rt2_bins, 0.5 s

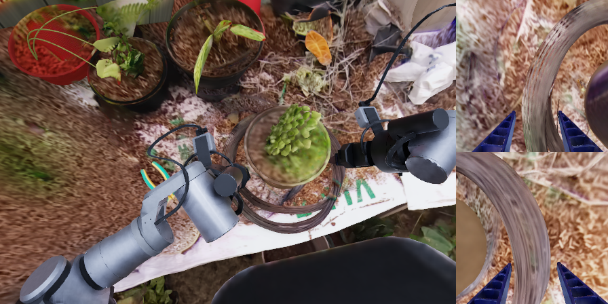R 362 -305 22, 37 25 -90, -4 -96 -28, 53. L 380 -26 24, 42 -24 -88, 3 -96 28, 52. Camera 146 29 810, 35 -8 -93, -22 -98 0

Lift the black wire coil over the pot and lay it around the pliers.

0 128 128 126 127 128 130 181 128 128 126 127 127 128 186
